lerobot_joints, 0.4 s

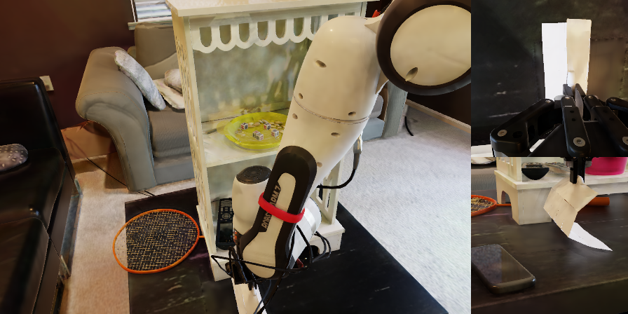R joints 25 67 -4 -101 6 171 44, 546 202 114, 6 -2 -100, 43 90 1, 9. Camera 126 532 798, 71 -50 -51, -59 -80 -4
{"j1.pos": 25.2, "j2.pos": 67.1, "j3.pos": -4.1, "j4.pos": -101.1, "j5.pos": 5.8, "j6.pos": 170.7, "j7.pos": 44.4, "grip.pos": 10}

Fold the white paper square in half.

{"j1.pos": 24.4, "j2.pos": 79.5, "j3.pos": -3.8, "j4.pos": -88.9, "j5.pos": 6.6, "j6.pos": 170.3, "j7.pos": 45.5, "grip.pos": 0}
